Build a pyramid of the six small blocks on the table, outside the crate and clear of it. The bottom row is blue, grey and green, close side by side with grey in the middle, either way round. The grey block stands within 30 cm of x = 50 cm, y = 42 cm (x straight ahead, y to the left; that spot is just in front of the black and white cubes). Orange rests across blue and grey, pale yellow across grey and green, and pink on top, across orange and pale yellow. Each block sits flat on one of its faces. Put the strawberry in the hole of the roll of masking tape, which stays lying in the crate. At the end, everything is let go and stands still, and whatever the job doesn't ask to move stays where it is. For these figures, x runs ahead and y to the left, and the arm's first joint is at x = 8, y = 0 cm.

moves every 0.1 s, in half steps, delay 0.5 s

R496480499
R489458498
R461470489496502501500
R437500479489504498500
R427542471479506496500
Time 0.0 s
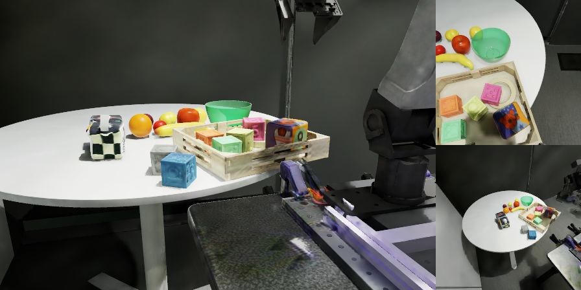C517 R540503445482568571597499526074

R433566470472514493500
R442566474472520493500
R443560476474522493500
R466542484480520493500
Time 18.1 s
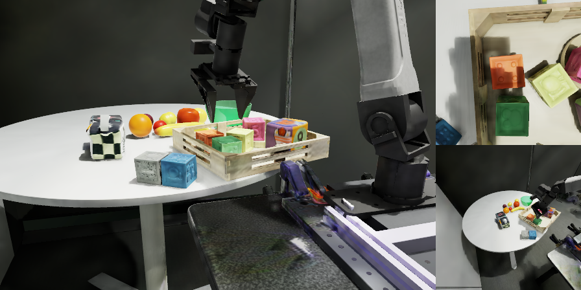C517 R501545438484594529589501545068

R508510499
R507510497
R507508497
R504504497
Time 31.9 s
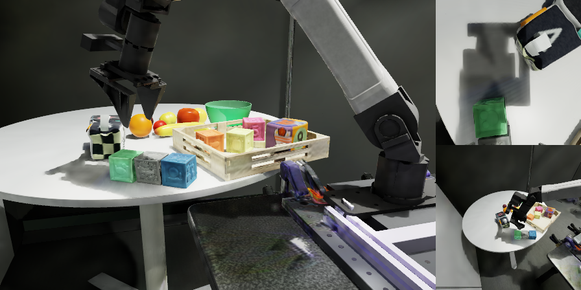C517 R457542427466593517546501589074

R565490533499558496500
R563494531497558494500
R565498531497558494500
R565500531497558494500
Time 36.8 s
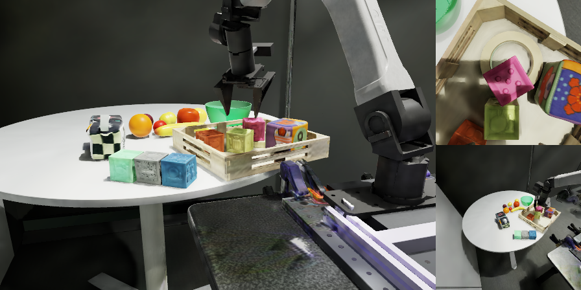C517 R510547457516594529588500453074

R499558514
R501554506
R502548502
R502544500
R502534502
R502534500
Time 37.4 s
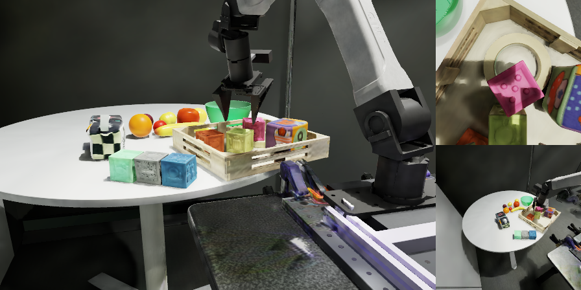C517 R509552461515594531588501452074

R504536499
R506540497
R505542495
R505536495
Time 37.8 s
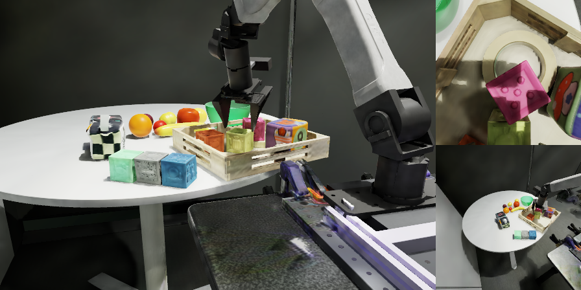C517 R509556461515594531588501452074

R505530495
R506524497
R505522495
R505522495
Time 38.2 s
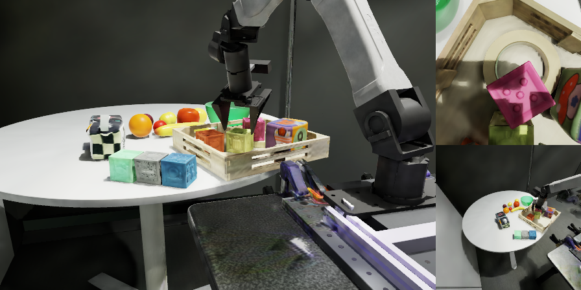C517 R509558461515594531588502452074

R507524495
R505520495
R503514495
R502504500
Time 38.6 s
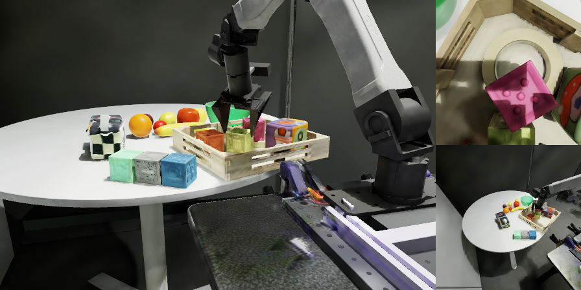C517 R509559462515594532588502452074

hold
hold
hold
hold
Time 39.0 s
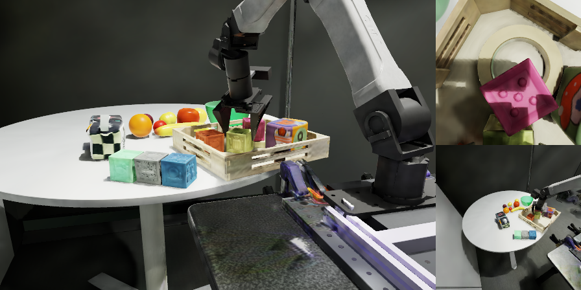C517 R510562461516594530588500452074

hold
R498498498500498502460
R498498498500498502460
R498498498500498502460
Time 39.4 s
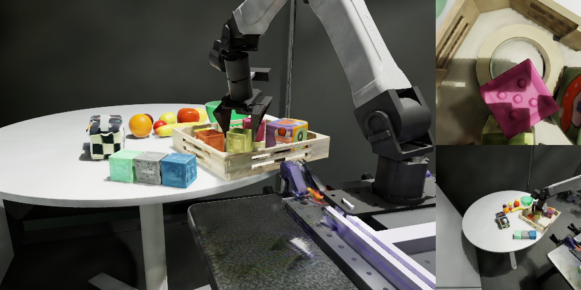C517 R510562461516594530588501453074

R500498498500500500460
R500498498500500500460
R500498498500500500460
R500474498
R502450498
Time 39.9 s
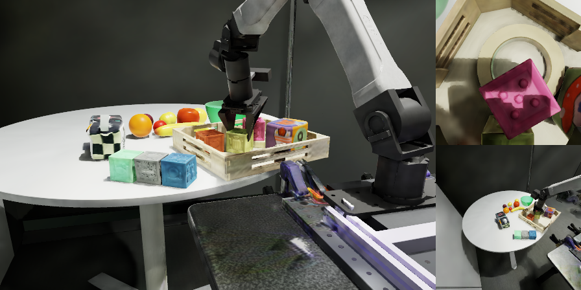C517 R510562461515594531588501453044

R499406496
R498362498
R480344493505484503490
R468348482507470505490
R464390462502458502490
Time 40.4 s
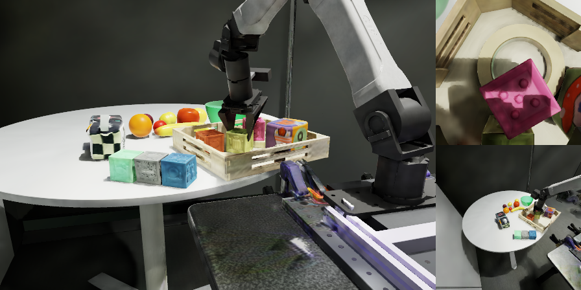C517 R510562461515594530588500453044

R460428451497450496490
R456452451495446497490
R455458458498446498490
R455452464502446502490
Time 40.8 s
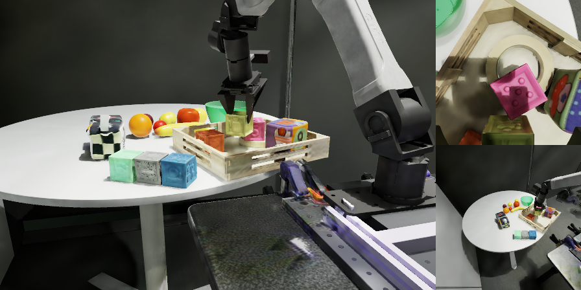C517 R509545462513594532590502457044

R451448466507444503490
R449450467507444503490
R447456465507444503490
R447466467507444503490
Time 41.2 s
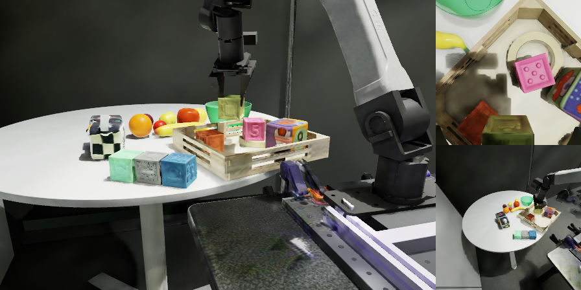C517 R503540454507595531598499481044

R447468467507444505490
R447470469507444507490
R447470467507446507490
R445474468507446507490
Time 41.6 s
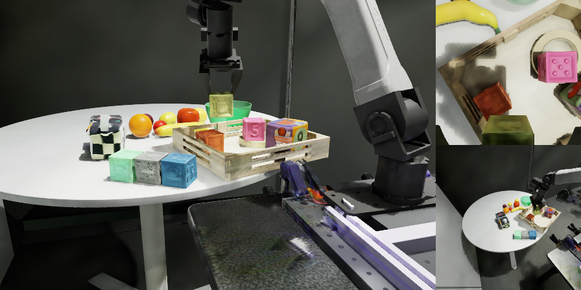C517 R496536449498595531600499508044

R445478466507444505490
R445480466507444505490
R447482465507444505490
R447484467505444505490
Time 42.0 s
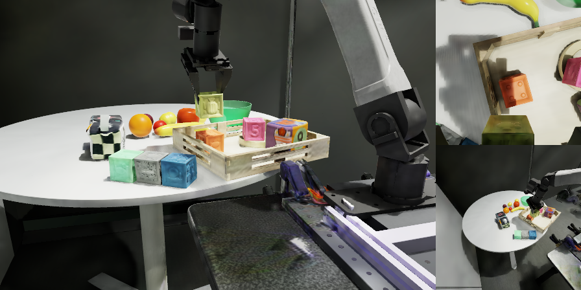C517 R489536443489595528594500535044

R447488467505444505490
R445492468505444505490
R443496468505444505490
R441500468505444505490
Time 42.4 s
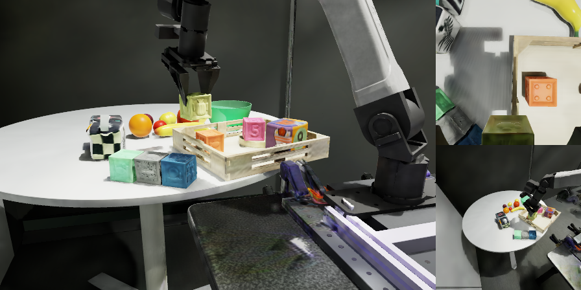C517 R482535437481595525581501559044

R440506471505444503490
R430514464503446504490
R421520460503448504490
R437514469503462504490
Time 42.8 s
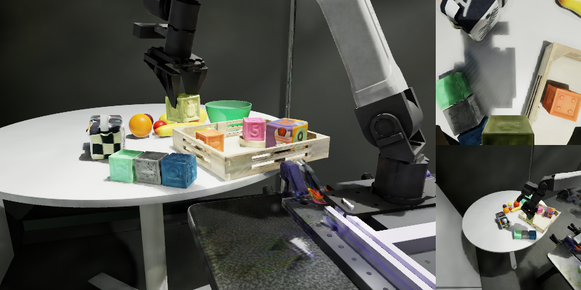C517 R476535432474595519562501578044

R440516471503476506490
R445514476503488506490
R443516478503494506490
R453512488503498506490
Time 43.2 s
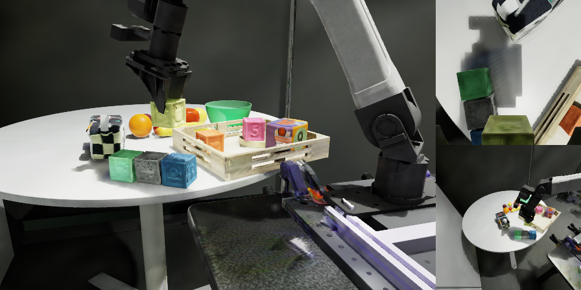C517 R468538425470595511539501592044

R459516489503500506490
R467516496503504506490
R469518498505504505490
R475524497
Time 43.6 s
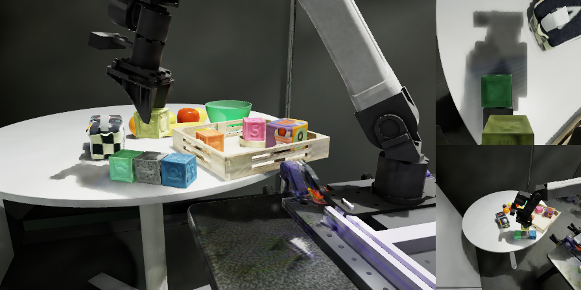C517 R461542420469595507528502596044

R481522495
R487526496
R490526500
R492528500
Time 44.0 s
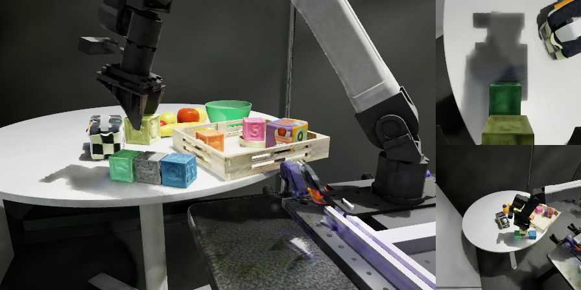C517 R457543418467594508527502596044

R492530500
R492524500
R492518500
R492512501
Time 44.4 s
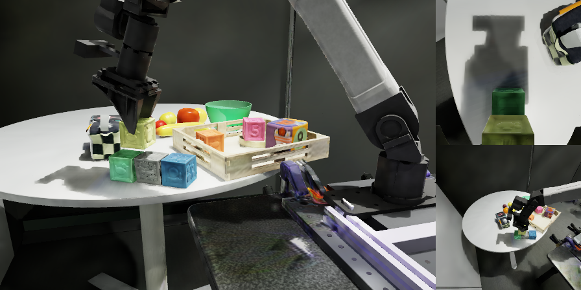C517 R456545418466594508527502596044

R492510501
R494512499
R494512499
R494510499
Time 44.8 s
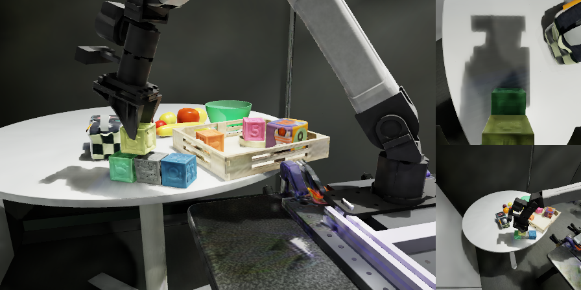C517 R456548418466594508527502596044

R496506499
hold
R496494503
R496494503
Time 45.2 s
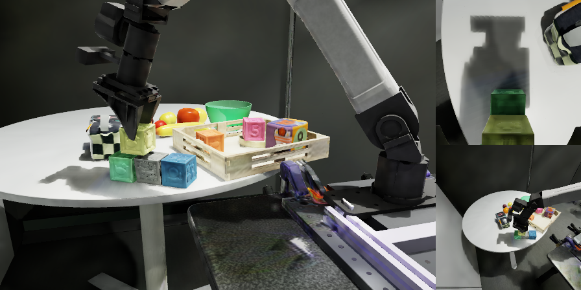C517 R455548418466594508527501596044

R496494503
R496494503
R496494503
R498496502
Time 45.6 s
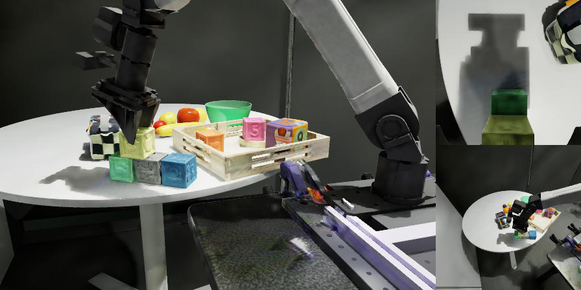C517 R455550417467594509528501596044

R498496502
hold
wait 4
R502500500498500498530
R502500500498500498530
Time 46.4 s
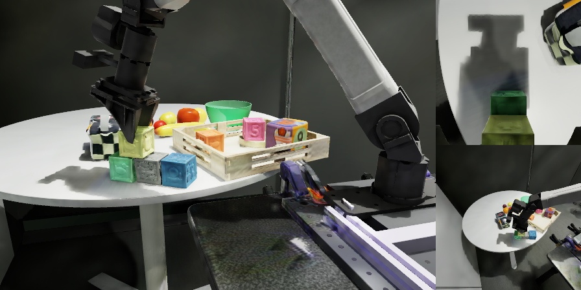C517 R455549418466594509528501596044

R502500498498500498529
R505506495498500498509
R507508495
R507508497
R507508497
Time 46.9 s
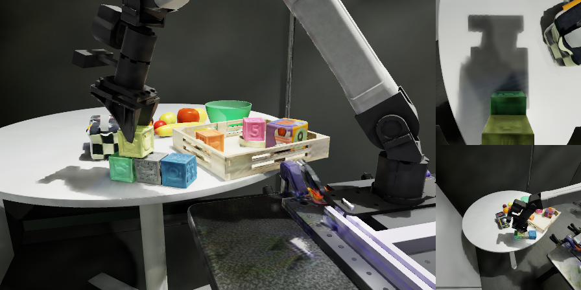C517 R454549418466593510528501596064

R507508495
R507482495
R507456495
R519420513500496498500
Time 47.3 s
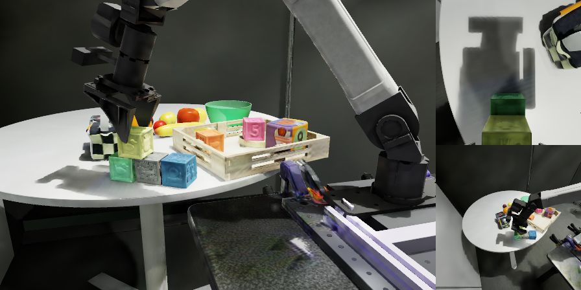C517 R454548418466593510528501596074

R524388532502492502500
R542404549503476504500
R562434562502466502500
R564464547502464500500
R559470546502458502500
R553470545503450506500
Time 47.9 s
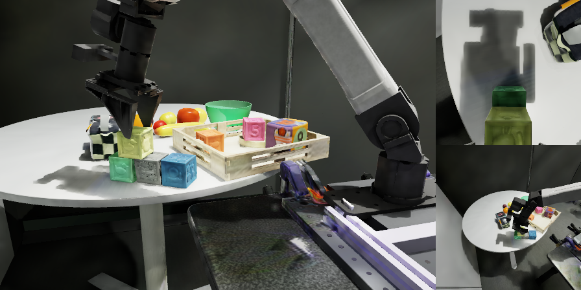C517 R456542418468594508527501596074

R539468533503456506500
R542470539505454507500
R546474550505450507500
R537474544506456509500
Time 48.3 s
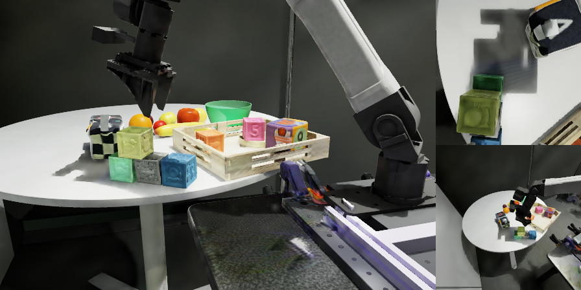C517 R465538429469595503516502599074

R540480551506454509500
R541488553505452507500
R531492545505458507500
R536502548505454505500
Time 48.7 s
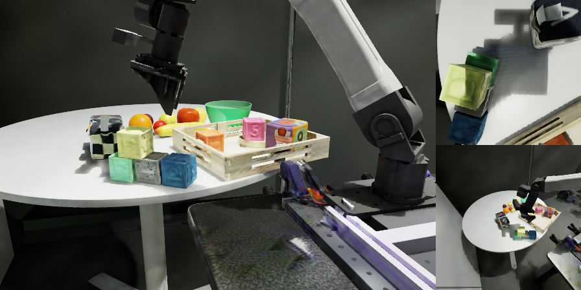C517 R473538435470595495496504600074

R542510549503452504500
R533508545503456504500
R532510543503462504500
R527508536503468504500
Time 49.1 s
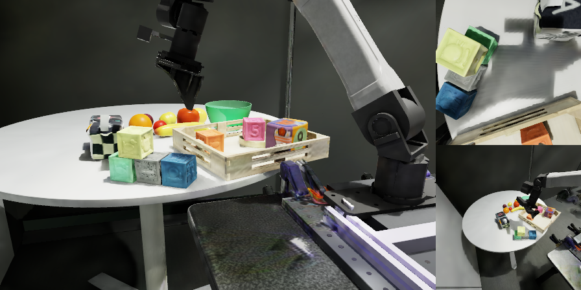C517 R481537444469595491477502597074

R522506532503472506500
R516504530503476506500
R513500526505480505500
R506502523505486505500
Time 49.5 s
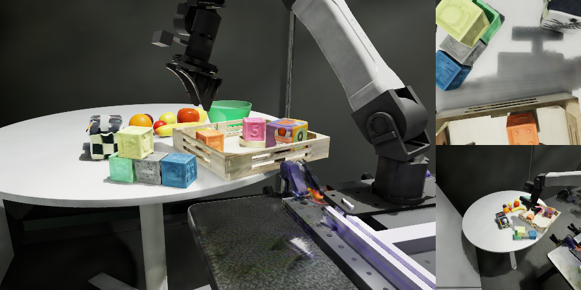C517 R488541451472595485461503592074

R501504516505490505500
R499508514503494506500
R499512514503496504500
R499516516
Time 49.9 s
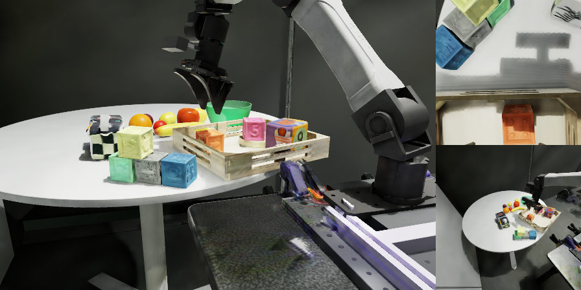C517 R492543455473594481451504587074

R499518514
R497512515503498506500
R496506513505498505500
R496502513505498505500
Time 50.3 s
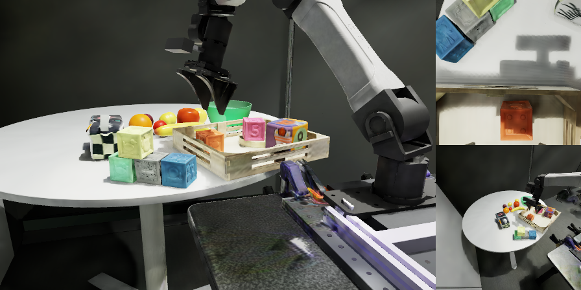C517 R493544456473594481448503585074

R494500511505498505500
R494498511505498505500
R494496511505498505500
R496496509
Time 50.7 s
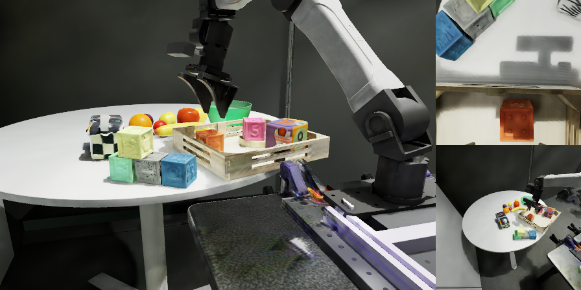C517 R494546456474594480448504585074

R497496507
R498496502
hold
R500496500
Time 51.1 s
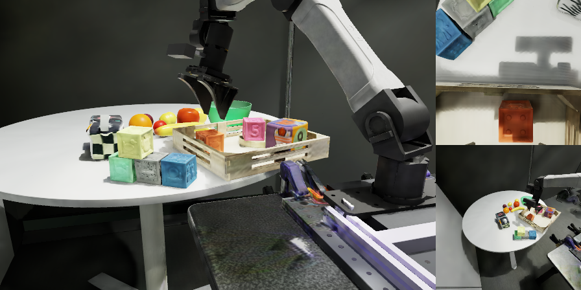C517 R493546457473594480447503585074

R500494500
R500494500
R500494500
R500494500
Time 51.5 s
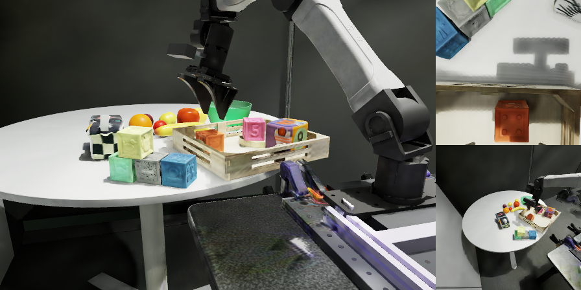C517 R493547458472594481447501585074

R500494500
R500494500
R488514500
R478534500
R478534500
R484548499
R487554498498504498500
R489562496
R491558498
R490550500
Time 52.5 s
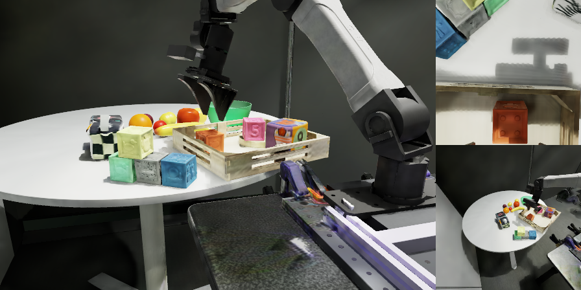C517 R492548458471594482446500584074

R491548498
R493548495495502497500
R495550493495500495500
R494552491495500495500
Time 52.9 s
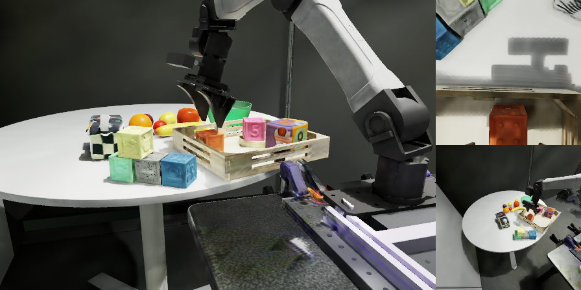C517 R491552458471594483447499585074

R496554491493500495500
R498548490493502495500
R499540492495502495500
R499534492495502495500
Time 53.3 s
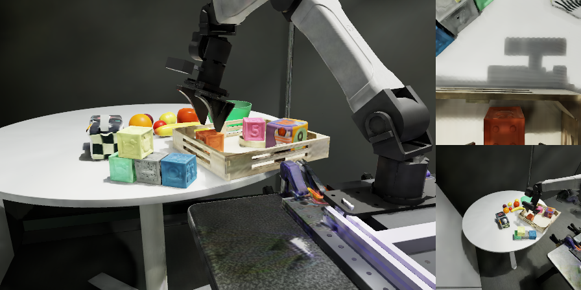C517 R491555459470594484447497585074

R499532492495502495500
R499530492495502495500
R498530490495500495500
R499528492495500495500
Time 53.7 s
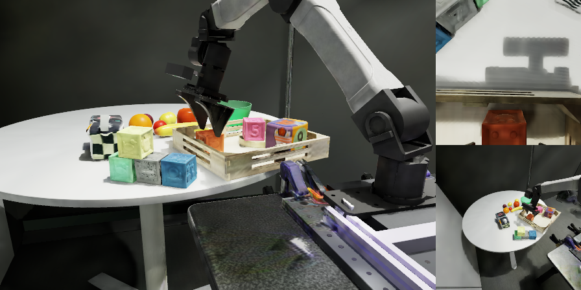C517 R491558459470594484447498585074

R501518494
R502508498
hold
R503496504
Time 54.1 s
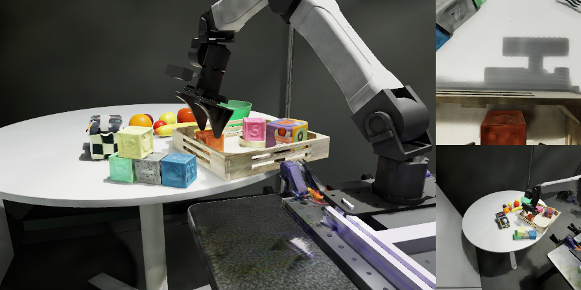C517 R490559459471594483448499585074

R502496502
R502496502
R500496502
R500496502
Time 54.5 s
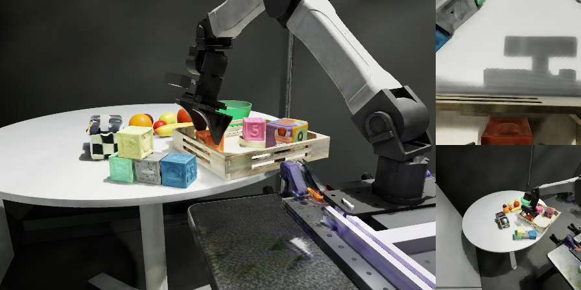C517 R490562458472594481448501585074

R500496502
R500496502
R500496502
hold
R500496500500500502460
R500496500500500502460
R500496500500500502460
R498496500500500502460
R498496500500500502460
